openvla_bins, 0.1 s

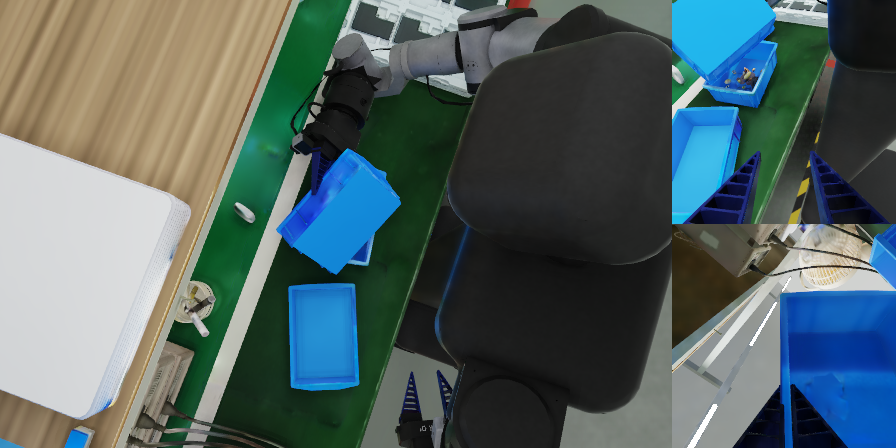R -35 -57 895, -36 88 -32, 64 48 60, 7. L 151 257 849, -7 -80 60, 100 -5 6, 44. Camera 1077, 0 -13 -99

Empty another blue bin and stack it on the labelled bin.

127 134 125 136 117 127 0 128 128 128 128 128 128 108
